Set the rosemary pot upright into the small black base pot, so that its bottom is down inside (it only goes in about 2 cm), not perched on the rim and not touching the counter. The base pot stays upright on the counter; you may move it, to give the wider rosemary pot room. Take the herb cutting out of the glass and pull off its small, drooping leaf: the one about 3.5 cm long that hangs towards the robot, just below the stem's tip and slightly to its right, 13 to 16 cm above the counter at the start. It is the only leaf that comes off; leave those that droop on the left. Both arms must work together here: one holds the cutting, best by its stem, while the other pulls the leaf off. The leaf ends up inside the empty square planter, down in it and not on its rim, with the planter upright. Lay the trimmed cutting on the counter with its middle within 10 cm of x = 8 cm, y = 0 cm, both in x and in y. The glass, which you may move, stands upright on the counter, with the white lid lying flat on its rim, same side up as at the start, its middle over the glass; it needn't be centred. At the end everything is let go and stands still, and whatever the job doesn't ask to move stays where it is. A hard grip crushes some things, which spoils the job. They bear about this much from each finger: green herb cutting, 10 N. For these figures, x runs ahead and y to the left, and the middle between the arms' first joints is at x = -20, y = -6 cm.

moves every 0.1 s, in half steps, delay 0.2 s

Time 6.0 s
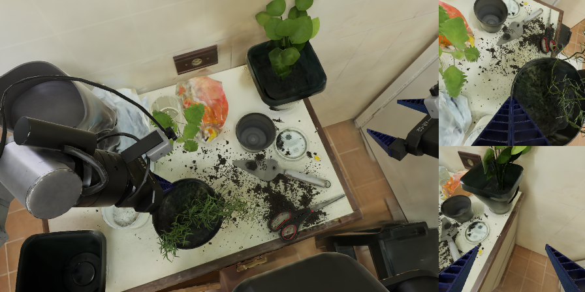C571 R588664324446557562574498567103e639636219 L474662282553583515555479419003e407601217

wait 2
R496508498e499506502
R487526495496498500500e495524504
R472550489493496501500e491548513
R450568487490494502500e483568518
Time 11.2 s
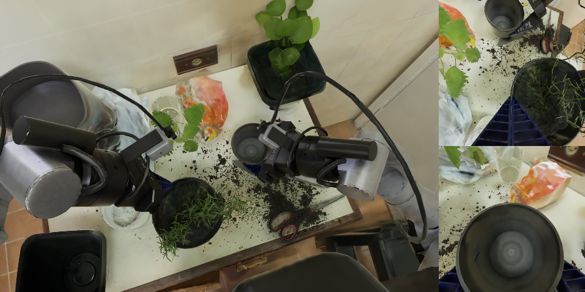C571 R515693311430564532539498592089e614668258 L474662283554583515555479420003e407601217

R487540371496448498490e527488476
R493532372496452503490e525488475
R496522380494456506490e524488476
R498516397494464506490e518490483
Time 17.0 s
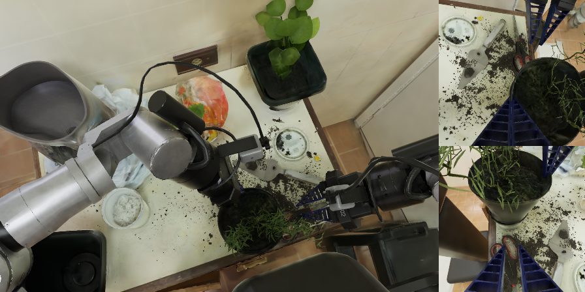C571 R540681272423562482477500597022e630659238 L511673281558581491525472407003e427604244

L499504497
hold
hold
hold
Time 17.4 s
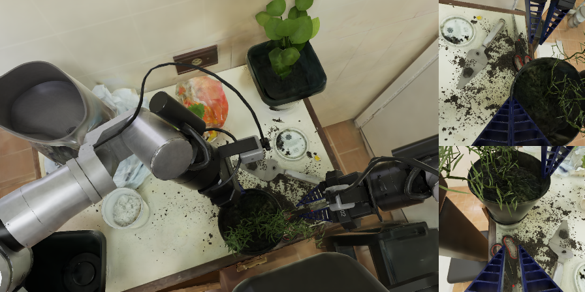C571 R540681272423562482477500597022e630659238 L511673281557581490525471407003e427604244

L499500502500500500525
L499500502500500500525
L499500502500500500517
L498502499
hold
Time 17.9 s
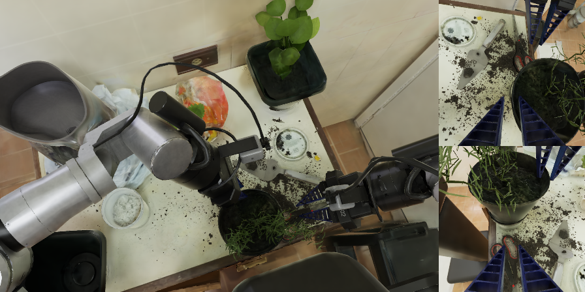C571 R540681272423562482477500597022e630659238 L511673281558581490525471407025e427604244

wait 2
L473464504
L448426509
L454420519501488494500
L467438516497478489500
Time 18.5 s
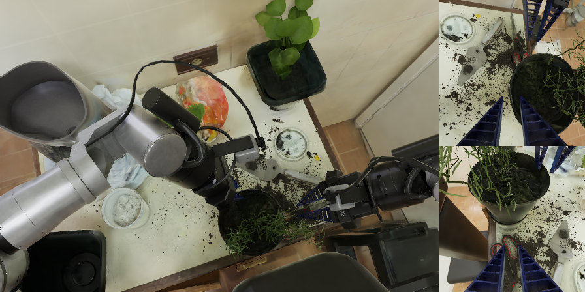C571 R540681272423562482477500597022e630659238 L506666281557581489524471408027e424603241

L474456511493472487500
L480462512494468486500
L485466508492468485500
L485466508492468485500
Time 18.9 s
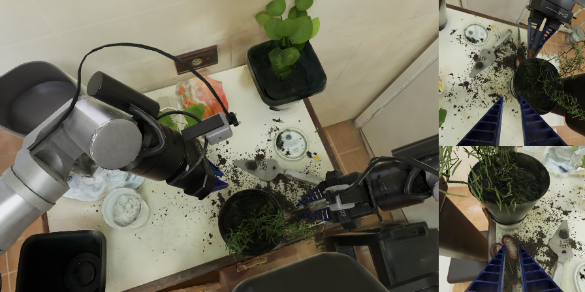C571 R540681272423562482477500597022e630659238 L500656284565576498537466414027e419600235

L482466509492468485500
L483466507492468485500
L485466508492468485500
L485466508492468485500
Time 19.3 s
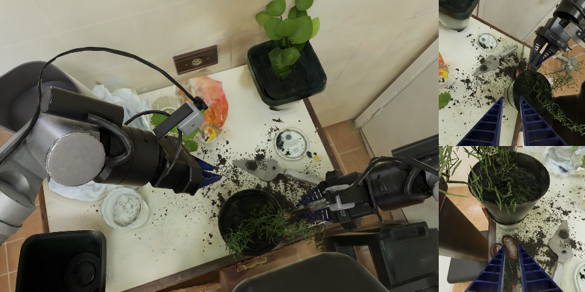C571 R540681272423562482477500597022e630659238 L497649286572568510552456427027e413599226

L482466509493468483500
L483466507493468483500
L483468507492468485500
L485468508492468485500
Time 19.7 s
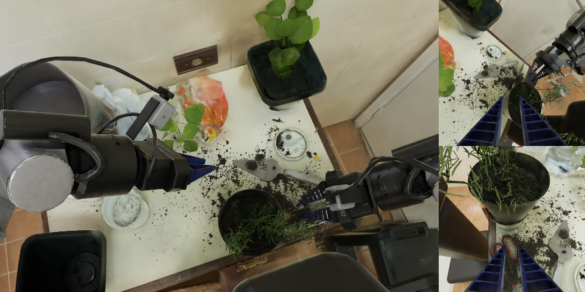C571 R540681272423562482477500597022e630659238 L492640289576559527563443447027e408598215

L484466509492468485500
L483466507492468485500
L483466507494468486500
L485468508494468486500
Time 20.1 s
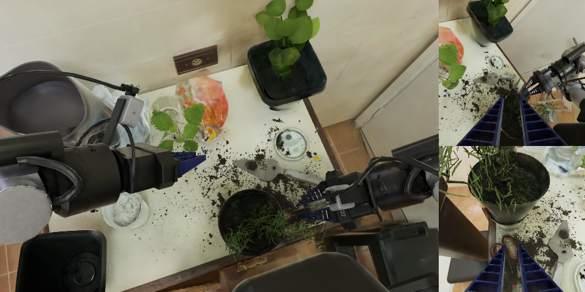C571 R540681272423562482477500597022e630659238 L489634291574553541566434465027e405597207

L485466508492468485500
L483466507492468485500
L482466509494468486500
L485466508494470486500
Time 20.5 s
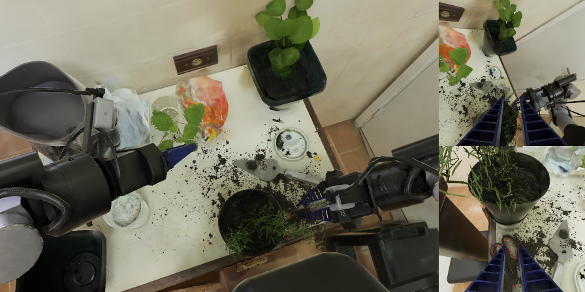C571 R540681272423562482477500597022e630659238 L484626293567547558564424488027e404596198

L485466508494470486500
L485466508494468486500
L492478502498484492500
L501492498
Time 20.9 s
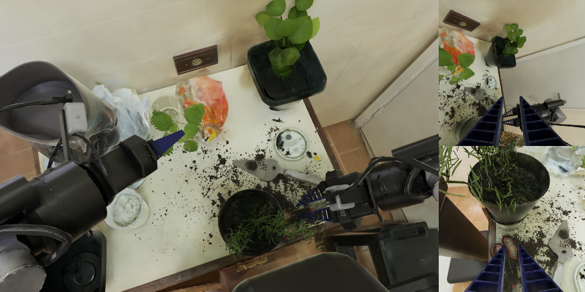C571 R540681272423562482477500597022e630659238 L481620295558544569556417505027e404595193

hold
hold
hold
R498500504e500500500
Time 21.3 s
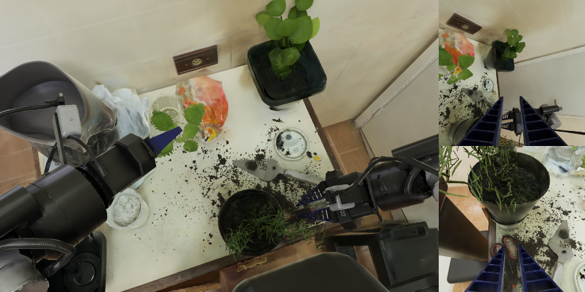C571 R540681272423562482477500597022e630659238 L480618295556543571554416508027e404595192

R490500510501504503500e498502504
R477500522500506504500e497502510
R464500533500508509500e495500518
R454500544502512510500e494498524
R448502552502514510500e491498529
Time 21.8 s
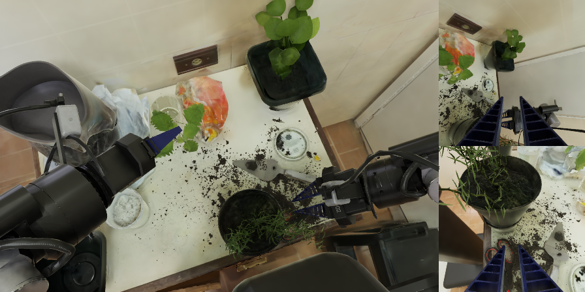C571 R537680276421560485481498598022e629660240 L480618295556543571554416508027e404595192

R440502557503514511500e490498536
R438504562504514514500e489496537
R437504564504514514500e488494539
R435508567507516513500e487492541
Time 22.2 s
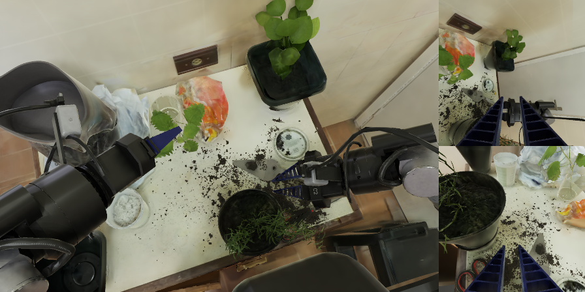C571 R525680288415553496492494600022e627660246 L480618295556543571554416508027e404595192

R436506566509516514500e487490541
R439508563509516514500e485488542
R442508562511516513500e485486542
R446508555514512512500e485484542
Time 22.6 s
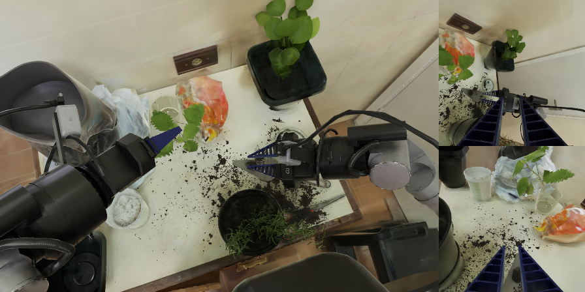C571 R511680303410543510505488599022e625658255 L480618295556543571554416508027e404595192

R451506549515510510500e484482539
R459506544515510510500e485480537
R465504536517506511500e487478534
R472504528519502512500e489478530
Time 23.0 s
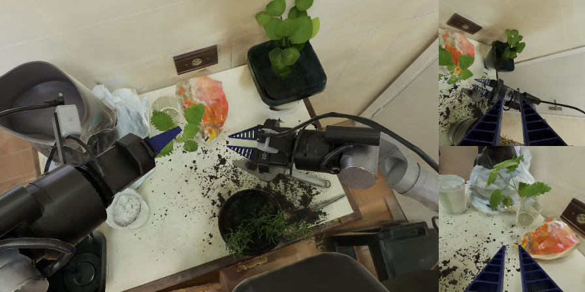C571 R500680315408532523517478596022e621655263 L480618295556543571554416508027e404595192

R477500522519502512500e489478526
R484500514518500509500e490478524
R486498504516498508500e491478520
R492500502514496507500e492480519
